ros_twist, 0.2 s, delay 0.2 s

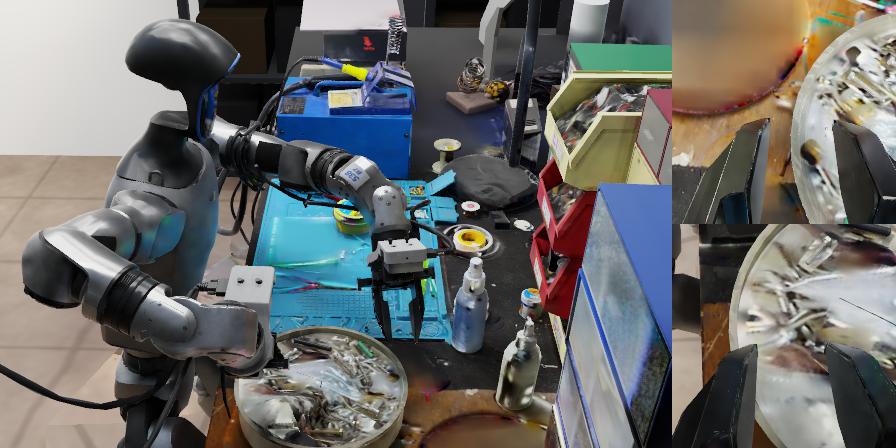R 147 -252 108, 3 63 -77, 100 -3 1, 28. L 320 -198 105, 13 -76 -64, -99 -17 0, 28. Camera 269 -923 729, -4 84 -54, 100 4 0

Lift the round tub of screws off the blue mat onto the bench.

finished: true
